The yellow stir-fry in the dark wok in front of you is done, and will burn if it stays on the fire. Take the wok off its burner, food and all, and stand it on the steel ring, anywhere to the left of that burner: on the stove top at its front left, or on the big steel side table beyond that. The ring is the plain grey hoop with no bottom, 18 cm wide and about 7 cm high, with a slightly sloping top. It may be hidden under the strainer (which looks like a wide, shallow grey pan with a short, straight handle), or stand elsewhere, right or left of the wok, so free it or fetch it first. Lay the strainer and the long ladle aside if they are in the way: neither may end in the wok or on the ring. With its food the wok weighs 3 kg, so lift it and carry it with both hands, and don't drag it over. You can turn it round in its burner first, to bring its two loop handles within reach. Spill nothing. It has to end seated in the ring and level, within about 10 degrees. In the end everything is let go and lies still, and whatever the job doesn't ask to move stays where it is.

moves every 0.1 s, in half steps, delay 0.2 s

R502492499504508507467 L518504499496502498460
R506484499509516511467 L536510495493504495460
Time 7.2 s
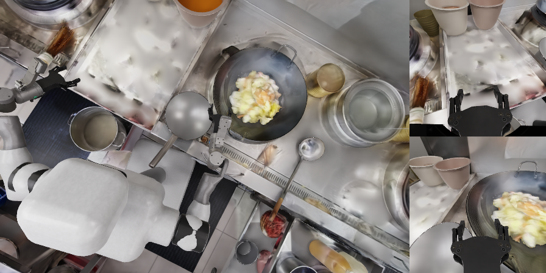C583 R538741303516531594598502482072e502726164 L378739337556556561574499433072e349717219

R508472498515528519479 L561514493489508493471
R509466495518536527495e447500508 L577518493486510492490
R506460494521540532500e446498510 L592520491485512490500
R507456496522544531500 L602522490484514488500
R505456497526546533500 L609524488481516488500
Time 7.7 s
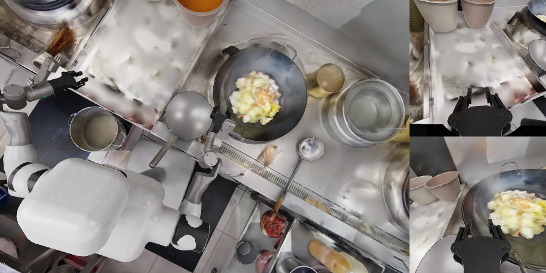C583 R541735302534524591590520461040e492727166 L391743335562558552570488430031e350718222

R505454497527544535500e463502533 L610524490480514486500
R506454499524544534500e507512533 L608524491481514488500
R505450501524542530500 L609526488481514488500e523514552
R505450504527542531500 L609526488480514486500e527514551
R505454501525542532500e533520573 L609528488479514487500
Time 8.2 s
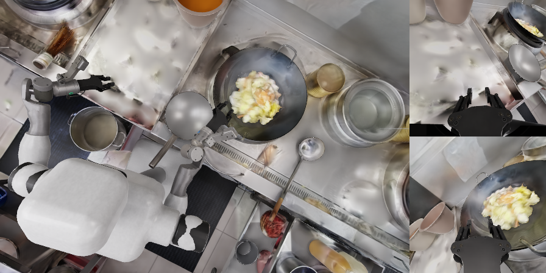C583 R545724299565521573555554436040e482727175 L419749332574558534559469425031e355723233

R506458494525542532500e537516573 L610526490479514487500
R508460486526542529500 L611524489481514488500
R512482461526542529500 L611524489481514488500
R515498438525544532500e508502530 L610524487479514487500
R518526411519538526500e498500480 L606524488479514487500
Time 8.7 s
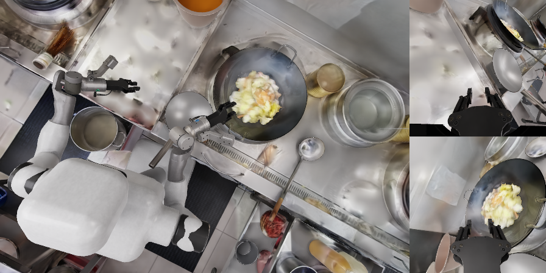C583 R548715294583529547507578438040e486731190 L447756328583553514545449426031e365726246

R520538399518530520500 L604522489481514488500
R518558395508520514500 L592520491484512488500
R515558406503512510500 L581516493485510490500
R510546430500508504500 L559512494489508493500
R507532448 L545508495492506493500e523490528
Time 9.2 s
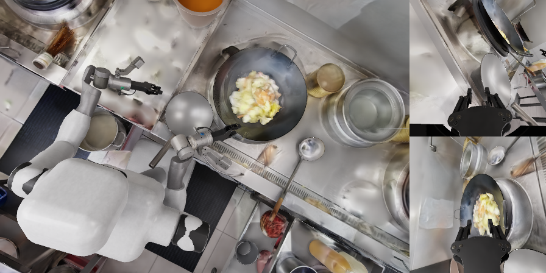C583 R553724272587540529476585454040e485730182 L472763326589545496530433432031e380728257

R504516475 L522506499495504499500
R501506490 L504506500
hold
hold
hold
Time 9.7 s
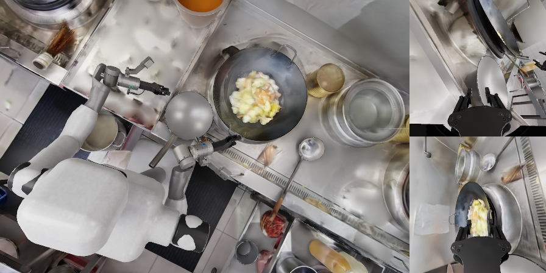C583 R554729263587541526473585454040e485728171 L480764325590542490525429434031e385727262

hold
R504512502502502499500 L515508498
R506526503503504498500 L533516497
R508534507502504496500 L550520494
R510532510 L556522493502500499500
R512528514501502497500 L556522493
R513526515 L552520493
